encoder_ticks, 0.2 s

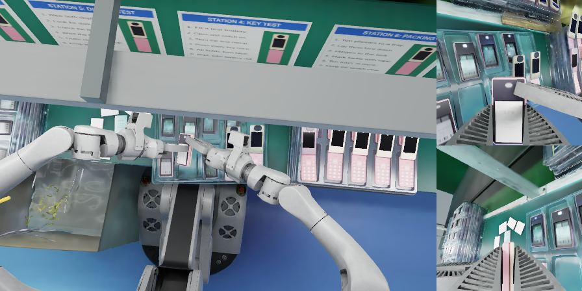R joints 10 -76 -116 -119 141 -19 -3, 529 -29 199, 40 76 -51, 11 -59 -80, 16. L joints -14 57 104 -104 -161 42 34, 500 8 203, 13 -59 -80, -13 -81 57, 42. Camera 346 -137 1328, 15 2 -99, 9 -100 0
2158,1187,731,696,3653,1828,2016,16,1891,2697,3231,864,220,2528,2431,42

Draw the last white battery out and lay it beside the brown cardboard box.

2158,1187,731,696,3653,1828,2016,0,1893,2697,3231,863,220,2524,2430,44
